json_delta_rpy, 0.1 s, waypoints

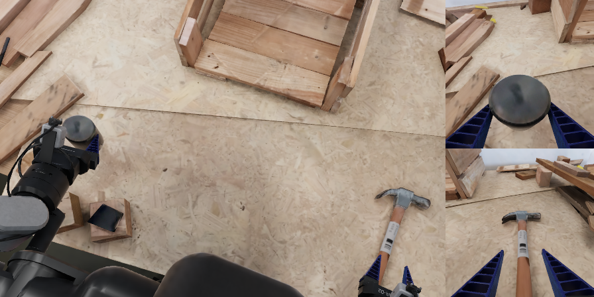R 281 -360 92, 92 -3 -40, -4 -100 0, 61. L 296 417 144, 82 14 -55, 13 -99 -6, 75. Camera 149 4 1120, 23 9 -97, 36 -93 0

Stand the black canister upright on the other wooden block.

{"right": {"position": {"x": 0.0, "y": 0.2, "z": -0.1}, "rotation": {"roll": 0.1, "pitch": 0.1, "yaw": 0.1}, "grip": 0.60}, "left": {"position": {"x": -34.2, "y": -23.7, "z": 20.6}, "rotation": {"roll": -3.4, "pitch": -0.9, "yaw": 1.7}, "grip": 0.33}}
